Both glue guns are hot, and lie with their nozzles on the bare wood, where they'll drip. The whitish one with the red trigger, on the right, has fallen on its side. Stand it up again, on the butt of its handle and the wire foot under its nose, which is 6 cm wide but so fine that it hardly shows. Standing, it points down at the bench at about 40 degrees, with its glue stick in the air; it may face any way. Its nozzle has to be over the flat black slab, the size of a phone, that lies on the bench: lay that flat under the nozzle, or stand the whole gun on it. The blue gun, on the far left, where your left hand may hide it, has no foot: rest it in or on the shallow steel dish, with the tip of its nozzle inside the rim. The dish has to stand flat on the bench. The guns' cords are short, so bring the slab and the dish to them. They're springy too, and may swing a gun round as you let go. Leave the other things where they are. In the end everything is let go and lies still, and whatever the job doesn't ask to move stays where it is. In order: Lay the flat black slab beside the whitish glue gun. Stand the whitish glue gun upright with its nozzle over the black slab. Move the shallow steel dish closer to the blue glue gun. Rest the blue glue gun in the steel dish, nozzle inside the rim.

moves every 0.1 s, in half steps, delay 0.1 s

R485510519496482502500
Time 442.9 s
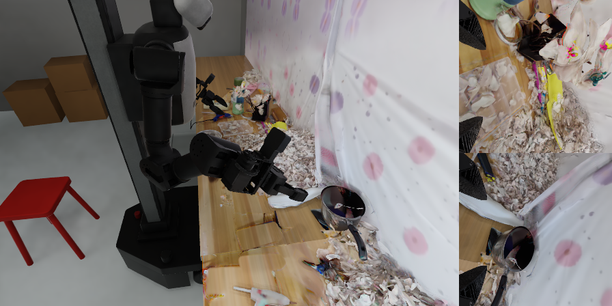C538 R555629376571556543552499415093e449624395 L500665562581558489485502401093e375597534

R472518538492462502500
R455532552488444505500e458476431
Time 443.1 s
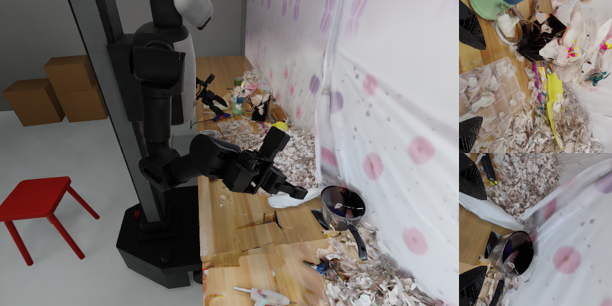C538 R553630379567557548560497420093e448624393 L500665562581558489485502401093e375597534

R446538563486434507500e457466413
R438546563484430507500
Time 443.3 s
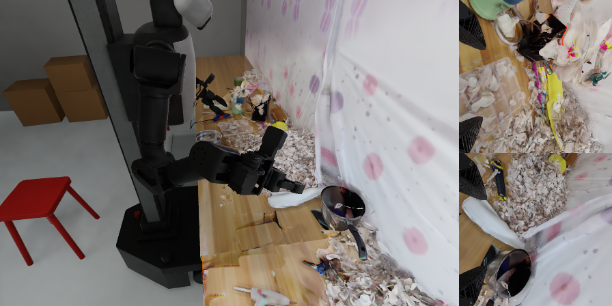C538 R549632385555560558576494435093e444622387 L500665562581558489485502401093e375597534

R438544567484428507500
R442542567484430507500e502456422
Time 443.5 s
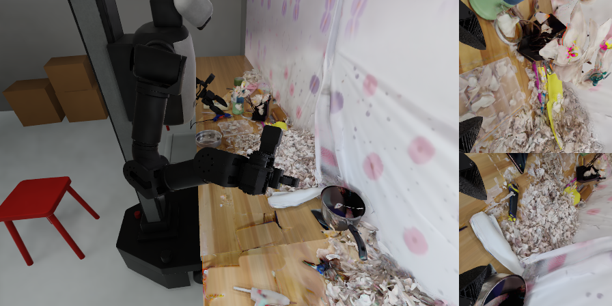C538 R542636392537565567590492457093e442618379 L500665562581558489485502401093e375597534

R444540569484430507500e513450417
R438544565483428509500
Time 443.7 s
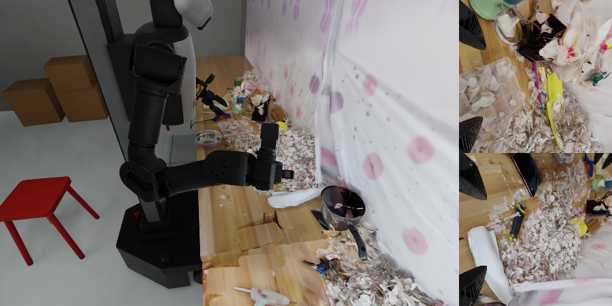C538 R537639399519569570598491482093e443614372 L500665562581558489485502401093e375597534

R438542567484428507500
R446538567484428505500e557458447
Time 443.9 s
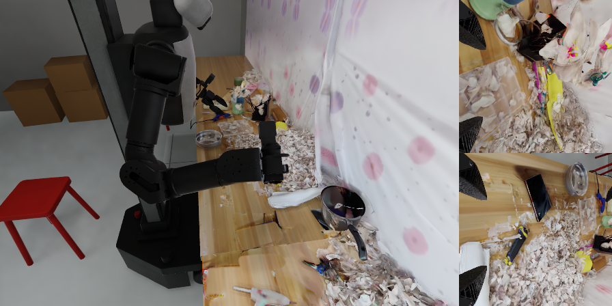C538 R531644405499574568599493508093e447610366 L500665562581558489485502401093e375597534

R446536569484428505500e571450446
R444536565486428501500
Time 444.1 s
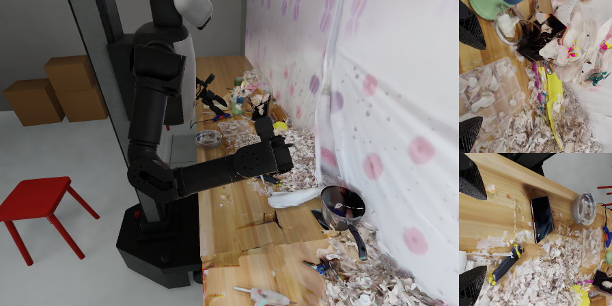C538 R525647412482577561594496534093e453607362 L500665562581558489485502401093e375597534

R444536567490428495500
R446536567493428490500e566482496
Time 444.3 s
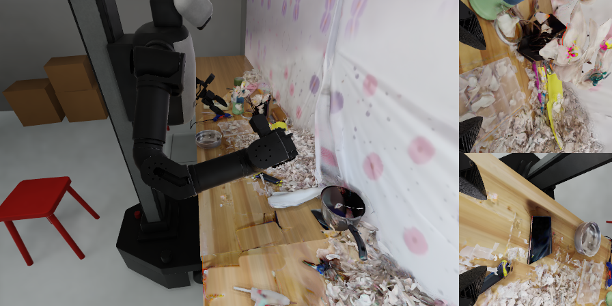C538 R519651419468580551582497557093e460603359 L500665562581558489485502401093e375597534

R448534565493428486500e568484504
R448536565495428486500
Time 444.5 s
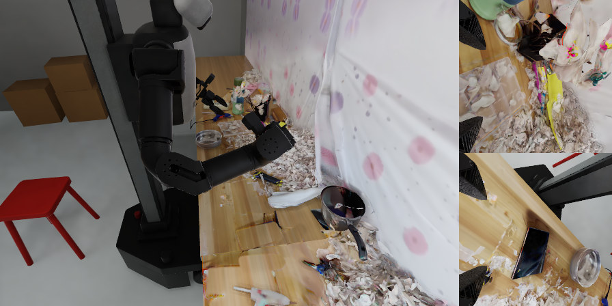C538 R514655426460583540565495576093e466602360 L500665562581558489485502401093e375597534

R448534567495426486500
R448534567495428486500e578496535
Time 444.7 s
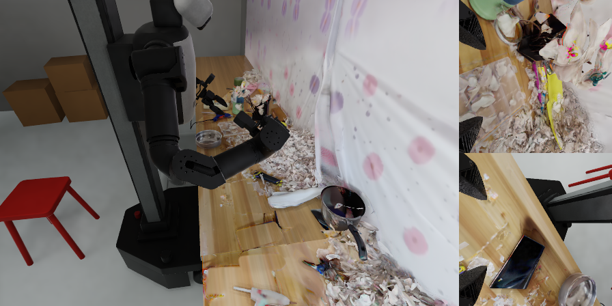C538 R509658432456585527543494590093e473602362 L500665562581558489485502401093e375597534

R448532567495428484500
R450532567497426484500
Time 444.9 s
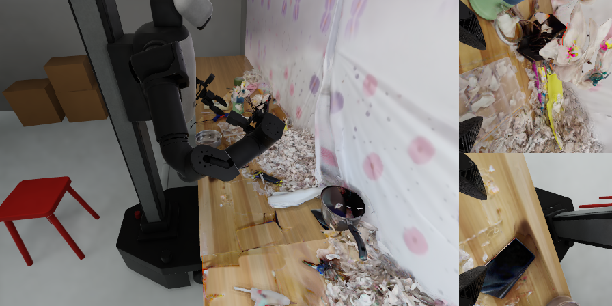C538 R503662439455588514519494598093e481602366 L500665562581558489485502401093e375597534

R448532569497424486500e584496571
R454530561495432486500e582492575
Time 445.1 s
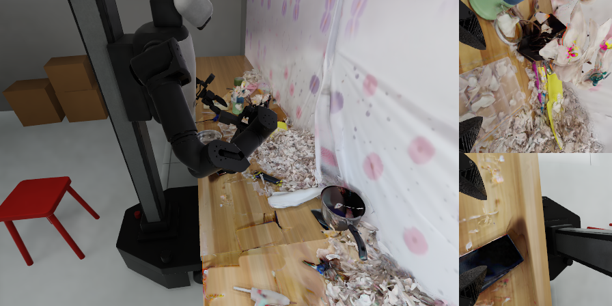C538 R498665446458591502492494600093e488603372 L500665562581558489485502401093e375597534

R459528558495436486500
R468522542497452490500
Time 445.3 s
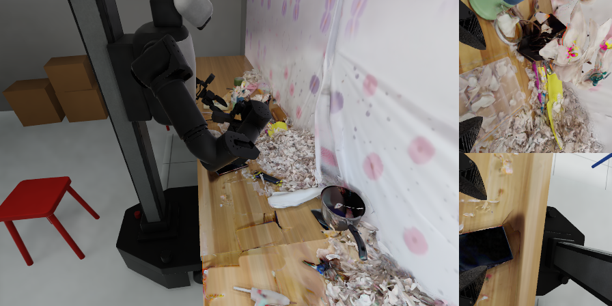C538 R493668452464593491469497595093e495602380 L500665562581558489485502401093e375597534

R476516531496466492500e539492552
R493508512498482496500e527488526
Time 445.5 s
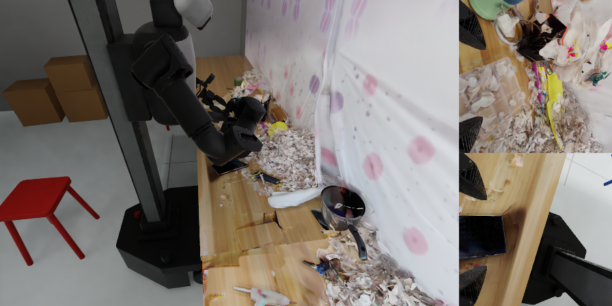C538 R490671456469594485454499589093e499603386 L500665562581558489485502401093e375597534

R500502504500494498500
hold
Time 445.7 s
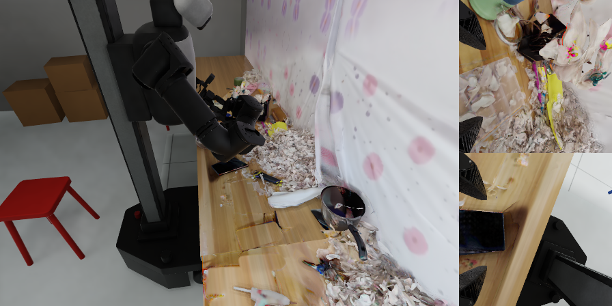C538 R489671457471594483450500586093e501602389 L500665562581558489485502401093e375597534

hold
hold
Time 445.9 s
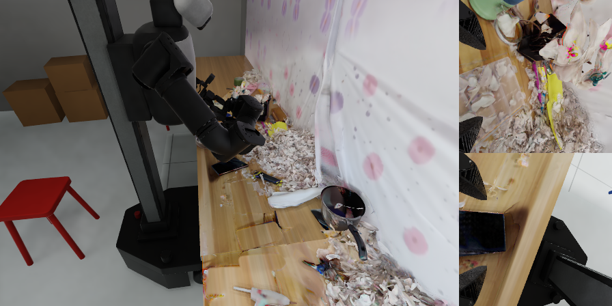C538 R490671457471594483450500587093e501602389 L500665562581558489485502401093e375597534

hold
R492532498
R484564493498498500500
R478574491
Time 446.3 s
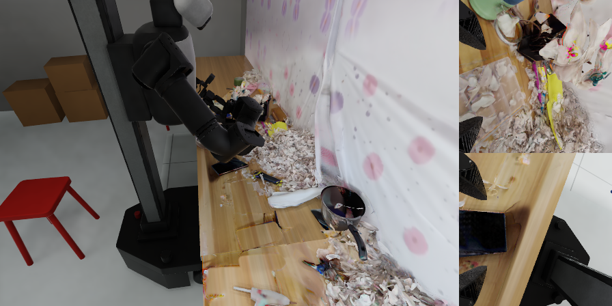C538 R489675457472594483450500587093e501602389 L500665562581558489485502401093e375597534

R480566495e509496513
R492556500e521488515
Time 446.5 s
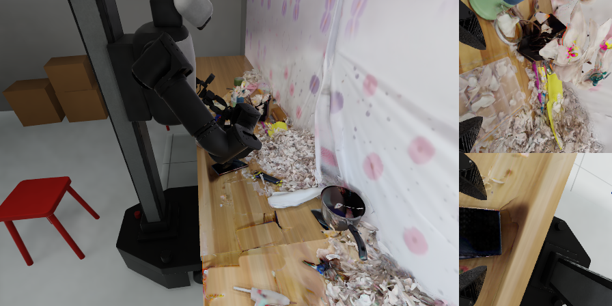C538 R487683457471594483450500586093e500604390 L500665562581558489485502401093e375597534

R512548499
R527528512
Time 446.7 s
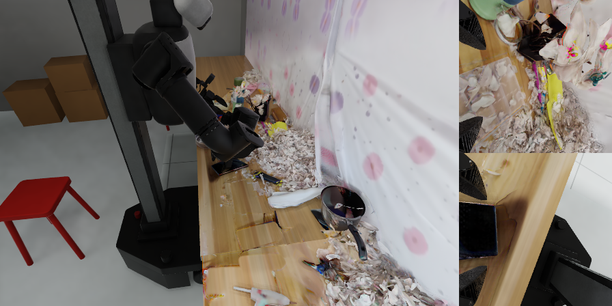C538 R487688457471594483449500586093e501603392 L500665562581558489485502401093e375597534

R539512520
R543502524
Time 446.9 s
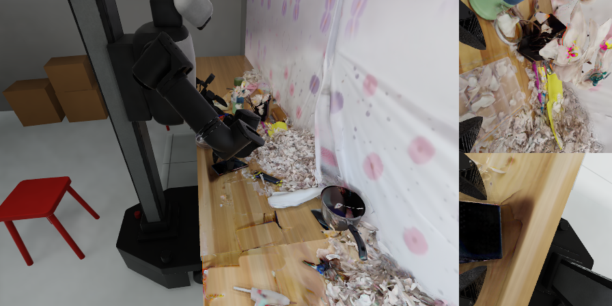C538 R489691458471594482449501586093e502603395 L500665562581558489485502401093e375597534

R539500522e528480534
R523498515500500500460e523482519
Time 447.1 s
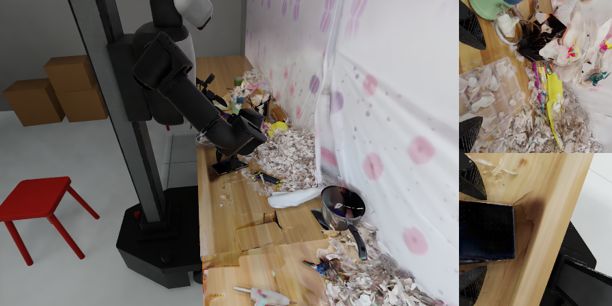C538 R493691460470594482449500586093e504602398 L500665562581558489485502401093e375597534

R514498503500500500460
R502500498500500500460
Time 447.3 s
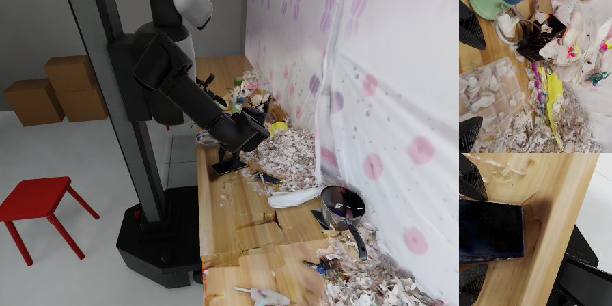C538 R495691461471594482449500586086e506600400 L500665562581558489485502401093e375597534

R500502498500500500460
R500502498500500500460
